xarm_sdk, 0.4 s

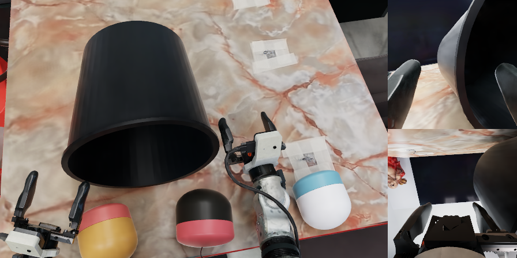R 373 -205 378, 100 -2 -1, 2 100 6, 73. L 313 162 423, 85 -45 29, -43 -89 -11, 73. Camera 64 -22 1044, 42 -11 -90, -24 -97 0
right.set_servo_cartesian([372.8, -204.8, 377.7, 102.4, 86.4, 101.3])
right.set_gripper_position(850)
left.set_servo_cartesian([313.2, 161.7, 423.1, -20.6, -72.0, 173.8])
left.set_gripper_position(850)

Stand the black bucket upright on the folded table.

left.set_servo_cartesian([356.3, 139.4, 410.7, -8.7, -75.4, 162.8])
